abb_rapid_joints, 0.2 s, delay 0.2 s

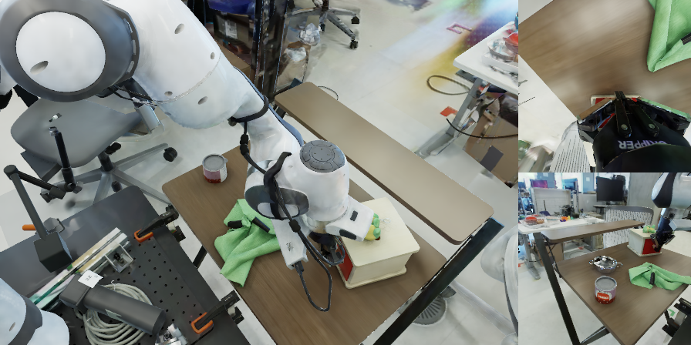R joints 12 39 -23 -118 39 161 -22, 590 -152 51, 15 -6 -99, 33 94 0, 5. Camera 224 -409 806, 38 54 -75, 82 -57 0
MoveAbsJ [12.0,39.2,-23.0,-118.4,38.7,161.3,-21.8], vmax, fine, tool0;
g_MoveTo 5.5;

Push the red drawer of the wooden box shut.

MoveAbsJ [11.8,39.5,-22.8,-118.1,38.9,161.9,-22.2], vmax, fine, tool0;
g_MoveTo 5.9;
